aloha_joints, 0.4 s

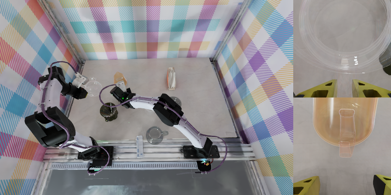R joints 58 144 110 -10 32 23, 406 176 47, 77 23 -60, 33 -94 7, 54. L joints 24 88 75 -63 20 51, 318 386 171, 34 -22 -92, -49 -87 2, 14. Camera -108 0 854, 50 1 -87, -1 -100 -1
[0.413, 1.542, 1.315, -1.093, 0.346, 0.885, 0.15, 1.012, 2.513, 1.921, -0.179, 0.564, 0.401, 0.58]

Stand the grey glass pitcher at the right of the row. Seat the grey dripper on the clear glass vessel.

[0.413, 1.542, 1.315, -1.093, 0.346, 0.885, 0.00, 1.015, 2.332, 1.760, -0.140, 0.551, 0.389, 0.59]
